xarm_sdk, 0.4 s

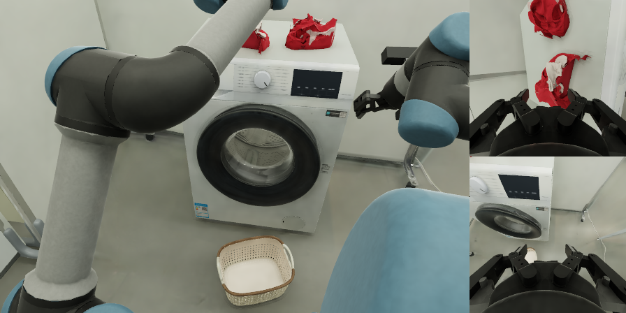R 525 -225 849, 57 4 -82, 8 -100 0, 85. L 889 167 997, 72 -5 -69, -69 6 -72, 85. Camera -126 26 1218, 76 12 -64, 15 -99 0
right.set_servo_cartesian([524.5, -224.6, 848.6, 179.7, -35.0, 4.7])
right.set_gripper_position(848)
left.set_servo_cartesian([889.3, 166.9, 996.5, -133.6, 0.3, -94.4])
left.set_gripper_position(847)

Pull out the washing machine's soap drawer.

right.set_servo_cartesian([524.5, -224.6, 848.4, 179.8, -35.0, 4.6])
right.set_gripper_position(850)
left.set_servo_cartesian([878.3, 167.7, 1014.2, -133.4, 0.2, -94.4])
left.set_gripper_position(850)
